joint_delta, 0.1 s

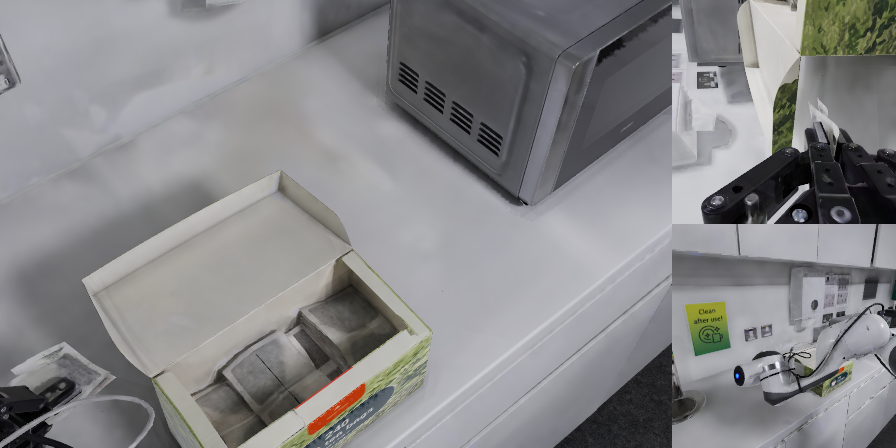R joints 29 49 7 -67 -69 83 31, 703 171 122, 28 -90 -33, -11 31 -94, 7. Camera 286 182 805, 47 -39 -79, -64 -77 0

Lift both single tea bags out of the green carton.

R508616473637483480477493
